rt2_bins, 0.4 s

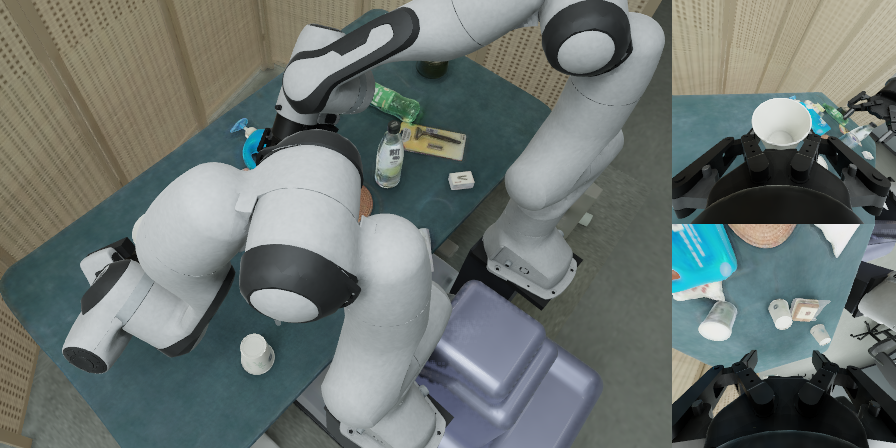R 421 119 223, -9 58 -81, -96 16 23, 85. L 502 353 201, 57 -70 -42, -54 -71 45, 64. Camera -111 491 1121, 35 -38 -86, -72 -70 1

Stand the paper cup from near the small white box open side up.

0 122 138 117 91 123 121 1 126 144 98 161 110 118 63
